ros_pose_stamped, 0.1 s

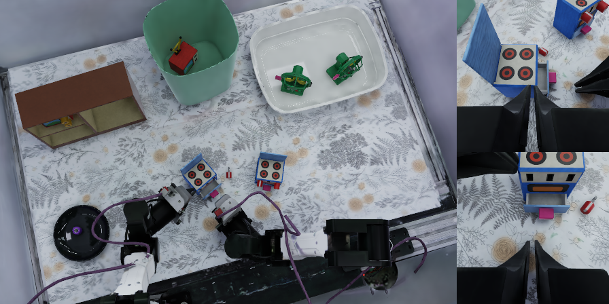R 210 68 31, 80 39 -45, 44 -90 0, 6. L 275 126 86, 43 -86 -28, -90 -44 -2, 4. Camera 57 88 1387, 22 -6 -97, -27 -96 0
right_pose: {position: {x: 0.2105, y: 0.0680, z: 0.0312}, orientation: {x: -0.830, y: -0.192, z: -0.509, w: 0.119}}
right_gripper: {position: 0.0061}
left_pose: {position: {x: 0.2755, y: 0.1265, z: 0.0859}, orientation: {x: 0.677, y: -0.429, z: 0.512, w: 0.310}}
left_gripper: {position: 0.0038}

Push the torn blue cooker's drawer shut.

right_pose: {position: {x: 0.2105, y: 0.0681, z: 0.0297}, orientation: {x: -0.830, y: -0.193, z: -0.509, w: 0.118}}
right_gripper: {position: 0.0059}
left_pose: {position: {x: 0.2750, y: 0.1278, z: 0.1042}, orientation: {x: 0.679, y: -0.428, z: 0.510, w: 0.310}}
left_gripper: {position: 0.0033}
